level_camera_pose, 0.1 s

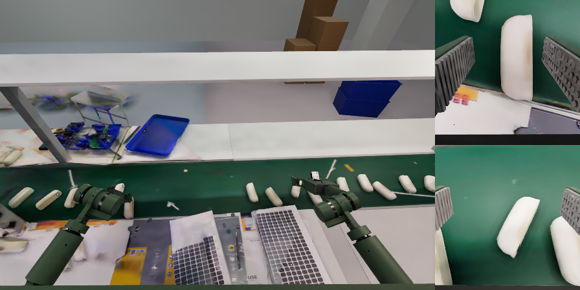R 416 737 568, 1 66 75, 100 0 -2, 85. L -443 792 470, -14 88 45, 96 0 29, 59. Base. Camera 874, 0 67 74, 100 -1 0
R604684392501566575600500498085 L389698368486588545596500529059 B500500500

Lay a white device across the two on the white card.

L391702370487588545596500529062 B500500498
